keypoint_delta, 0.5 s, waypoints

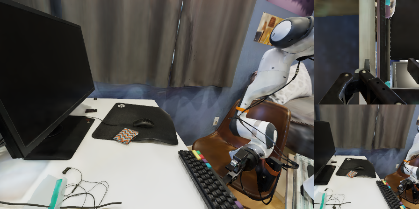R 295 379 364, -82 6 -57, -5 -100 -3, 62. Camera 398, 4 36 93, 99 -12 0

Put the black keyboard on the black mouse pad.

R461500476500504500500495500
